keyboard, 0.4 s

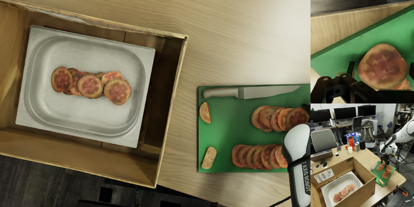R 315 1227 -195, -24 97 2, -42 -8 -90, 82. Camera 1256, -6 99 -12, 100 6 0

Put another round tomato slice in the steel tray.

> r8 w1 x7
